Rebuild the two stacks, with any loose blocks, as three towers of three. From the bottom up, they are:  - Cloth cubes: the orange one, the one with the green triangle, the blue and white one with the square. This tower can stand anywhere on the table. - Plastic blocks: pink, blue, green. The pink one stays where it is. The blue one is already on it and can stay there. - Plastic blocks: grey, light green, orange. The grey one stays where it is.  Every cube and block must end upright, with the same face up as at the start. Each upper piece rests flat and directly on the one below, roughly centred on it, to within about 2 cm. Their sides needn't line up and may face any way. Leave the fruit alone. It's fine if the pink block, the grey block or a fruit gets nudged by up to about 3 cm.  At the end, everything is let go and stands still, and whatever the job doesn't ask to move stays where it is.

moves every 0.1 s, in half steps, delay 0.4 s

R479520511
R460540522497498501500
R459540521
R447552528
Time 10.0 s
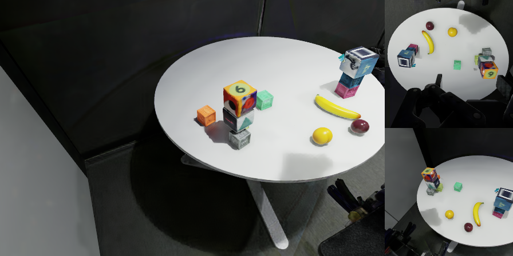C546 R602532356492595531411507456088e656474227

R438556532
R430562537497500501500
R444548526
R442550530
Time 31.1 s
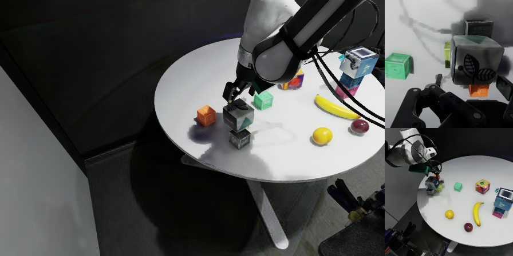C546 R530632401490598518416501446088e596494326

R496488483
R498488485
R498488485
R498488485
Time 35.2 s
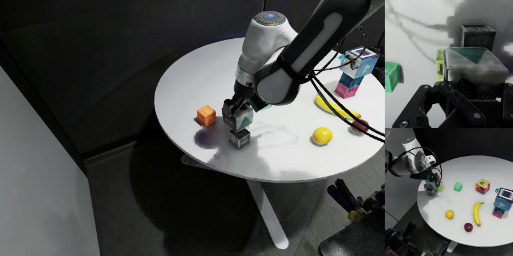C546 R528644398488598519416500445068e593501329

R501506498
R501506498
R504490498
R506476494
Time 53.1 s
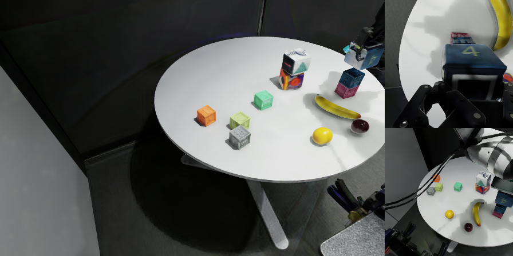C546 R647620445494598520405501468067e648491337

R499502506
R499502506
R499502506
R499502506
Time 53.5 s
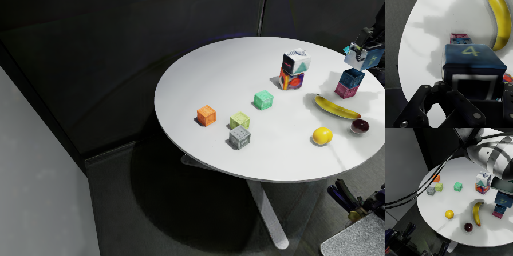C546 R647620445494598520405501468067e648491336

R499504506
R475490518
R451476526
R453476527
R439474530
R431476532
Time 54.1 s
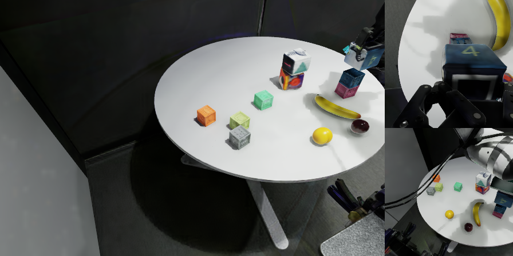C546 R647620445494598520405500468067e648491336

R430476534
R422478539
R423482542
R427486542
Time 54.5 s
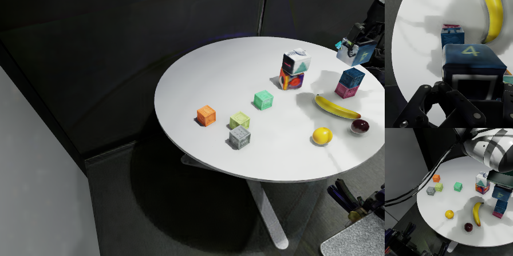C546 R639616448492597522405500469067e645491337

R428492545
R428496547500500493490
R435498549500500493490
R433502551498498492490
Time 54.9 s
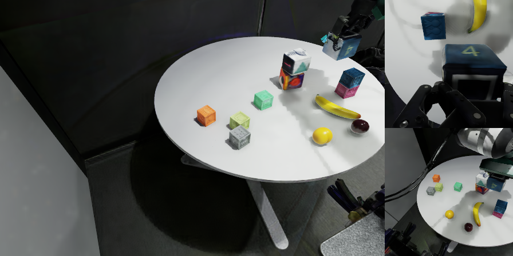C546 R626611453491597521405498469067e640491338

R432504552499498490490
R435506552499498490490
R457508544501500491490
R467518538501500491490
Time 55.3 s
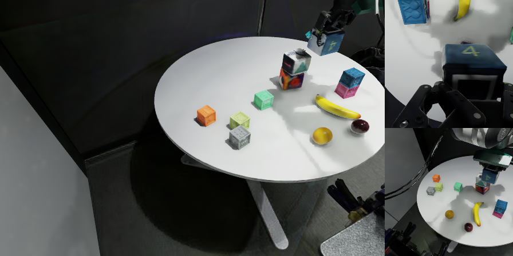C546 R613609457490597521405497469067e635494340

R477526533501500491490
R481528531500498488490
R482528529500498488490
R483524527500498488490
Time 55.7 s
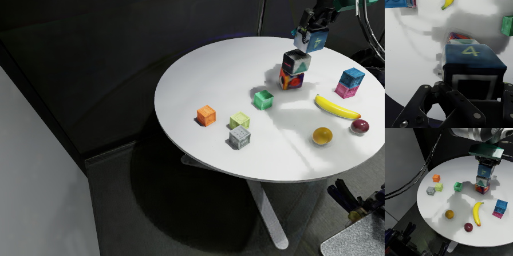C546 R602608462489597521405496469067e631499342

R491518523501498491490
R500520519501498491490
R507522516501500491490
R509526512501500491490
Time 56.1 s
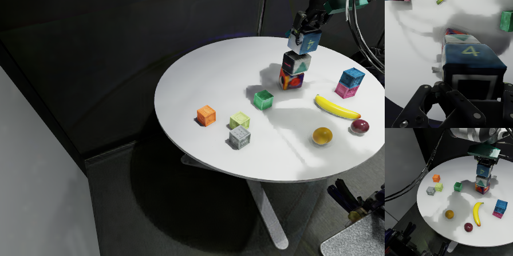C546 R597611465490597520405496469067e629503344

R507526511502498489490
R504524512502498489490
R506518513502498489490
R505512515504498490490
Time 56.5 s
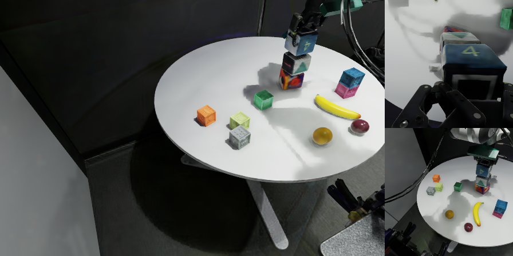C546 R596613466489597520405496469067e628505346

R506508513504498490490
R506506513504498490490
R506506513504498490490
R506506513504498490490
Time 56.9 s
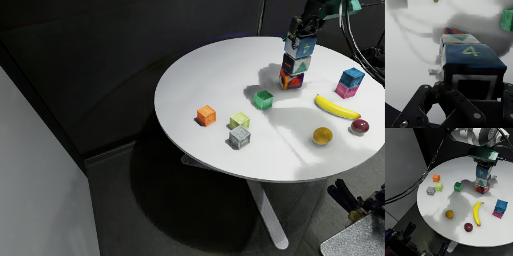C546 R596615465490598520405496469067e627507346

R504508512503498492490
R502506508
R501504506
hold
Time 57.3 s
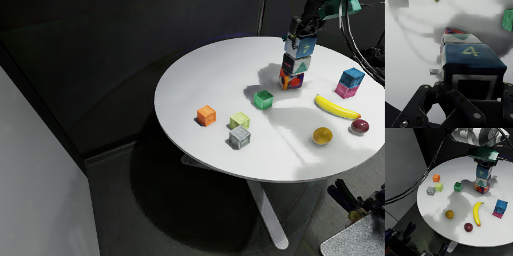C546 R596615466491598520405498469067e627507346

hold
hold
R502498497
R500500496
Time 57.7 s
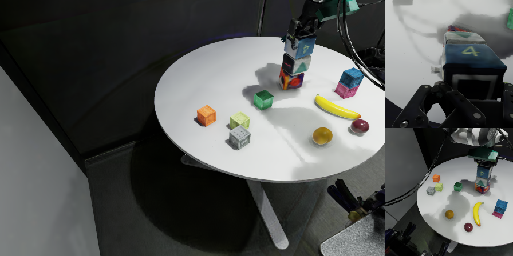C546 R596616467494598521405501468067e626509347

R500500496
R500500496
R500500496
R500500496
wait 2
R499498497499500502521
R499498497499500502521
R499498497500500500521
R499496497500500500514
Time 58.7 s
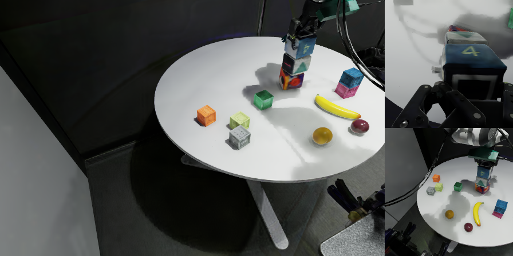C546 R597616467494598521405501468067e626509347

R499472494
R500448493
R491422485497498501500
R482404472
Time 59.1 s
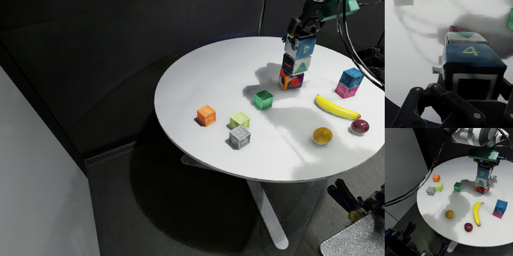C546 R597616467494598521405501468086e626509347

R461420452496494500500
R443446432494492499500
R431472417492492497500
R449490431494494499500
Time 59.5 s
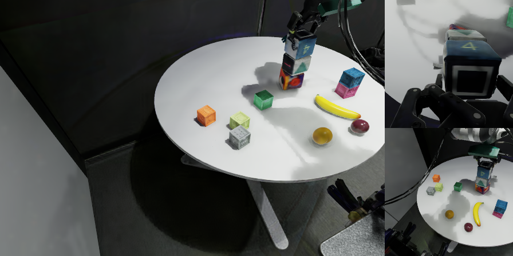C546 R596611468494598521405501468088e626506346

R449502431495494497500
R452508430495494497500
R446512424496494495500
R457508440498496496500
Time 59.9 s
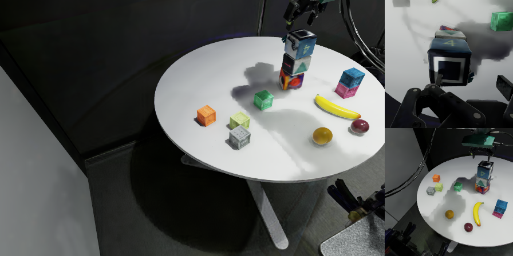C546 R588602462493598519406500465088e624499342

R452508440499494497500
R451510439501494498500
R443514432501494498500
R456510445
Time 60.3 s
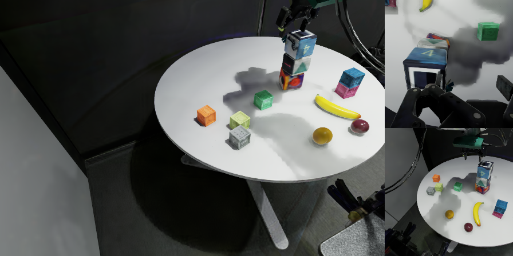C546 R580604453493599515408500462088e621496339

R453510443501494498500
R451512442499494497500
R444514435499492497500
R456510449
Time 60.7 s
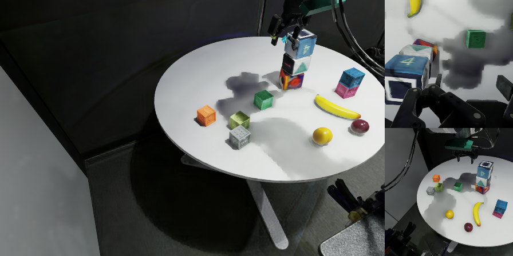C546 R572607445494599512409499459088e618494337

R454510446501494498495
R450512443501494498495
R443514436501494498500
R456510449
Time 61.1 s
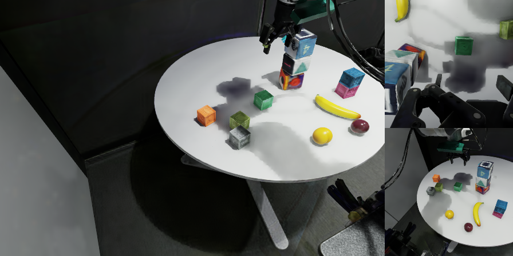C546 R564609437494599510410499456088e615493336

R453512447502496497500
R454516446501494498500
R445520440501494498500
R458516453
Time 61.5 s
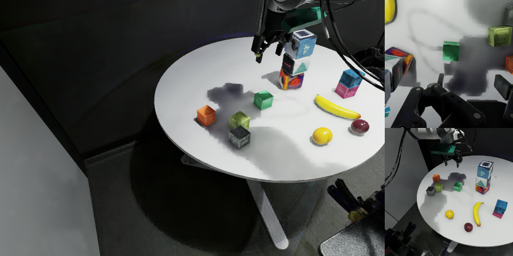C546 R556612430495600508412499453083e612493334

R457526455501494498500
R456536454501494498500
R448548451501492498500
R458544465
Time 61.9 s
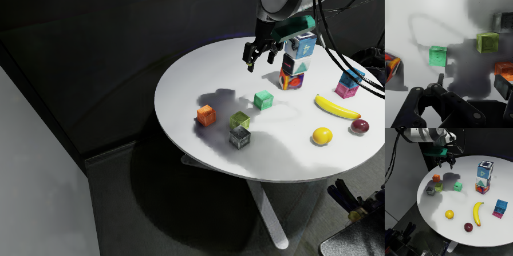C546 R548616422496600506413500450083e608493333

R458558469503494499500
R463568472500494500500
R459580472500494500500
R467566482
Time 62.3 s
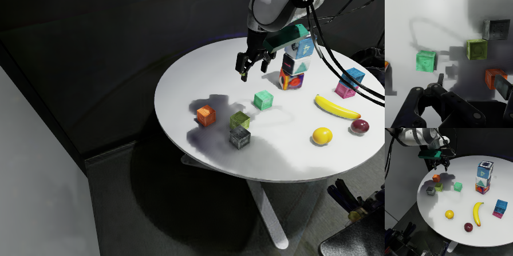C546 R542619415498600504415500447083e605494331

R469572490502496501500
R472570499503496499500
R474570505503494499500
R474568508
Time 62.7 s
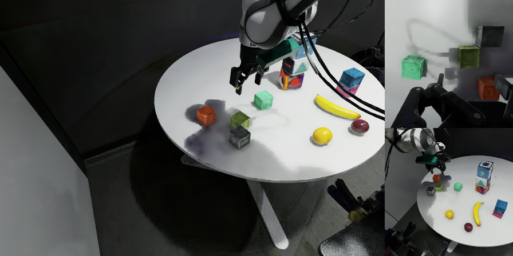C546 R537628408499600502417500444083e602497332

R478556510
R481548512504496500500
R484540514
R488534516
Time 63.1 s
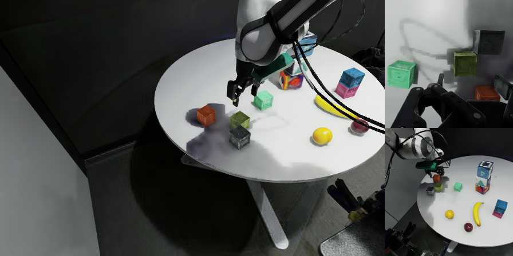C546 R535637405500600500418500442083e599502334

R488532516504498500500
R488530516
R488530516504496500500
R489532514
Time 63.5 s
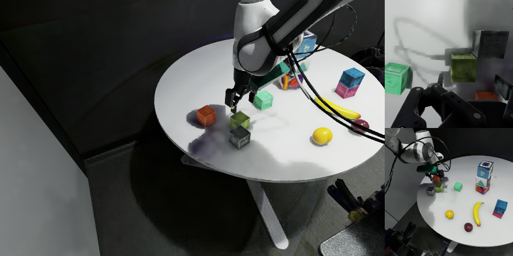C546 R533643404500600500419500441083e597507335

R491528515504496500500
R491522515
R491516515504496500500
R491512515504496500500
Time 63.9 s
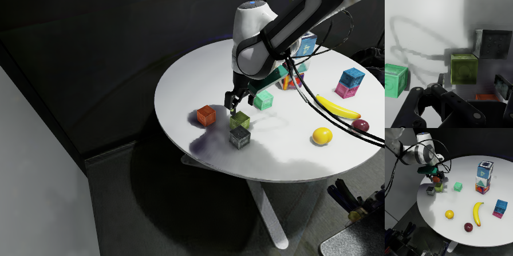C546 R533646404500600499419500441083e597509336

R492510514504496500500
R494508510504496500500
R496508507
R500506504
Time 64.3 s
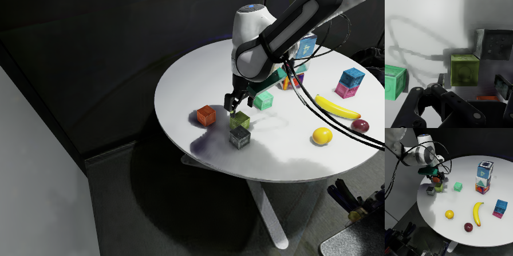C546 R533648405500600499419499441083e596511337

hold
hold
hold
hold
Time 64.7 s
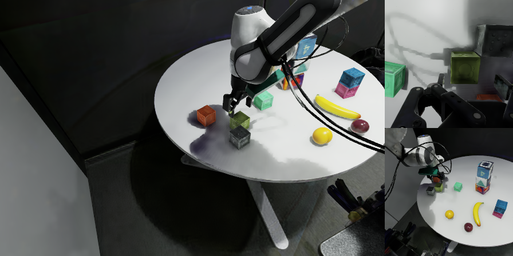C546 R532649406500600501420500441083e595512337

hold
hold
hold
hold
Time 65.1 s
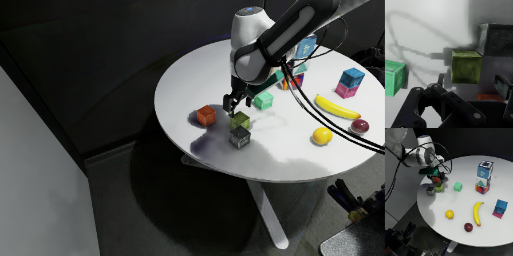C546 R532649406500600501420501440083e595513337

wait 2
R497516501
R496536502
R496554502500498500500
R495568504
R497568505
R498562503
R497542505502498501489
R496524507503498499489
R495510509503498499460
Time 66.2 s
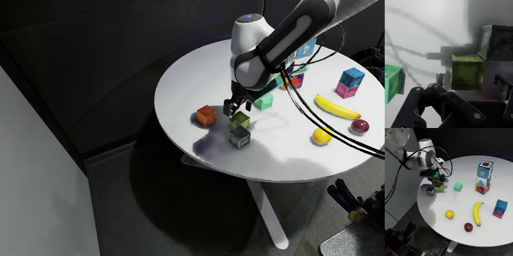C546 R532655406500600501420500440083e594517338

R496504510501498498460
R496502510501498498460
R499504506501498498460
R501506503501500498460
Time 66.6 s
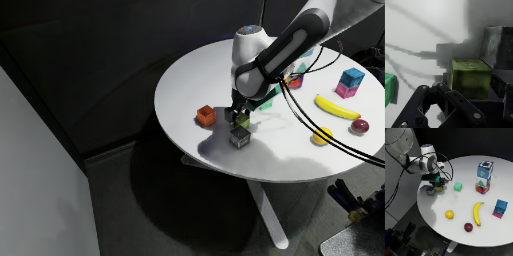C546 R532661405499600500421500439071e594521339

R500508500499500497460
R500506500499500497460
R500506500499500497460
R500506500
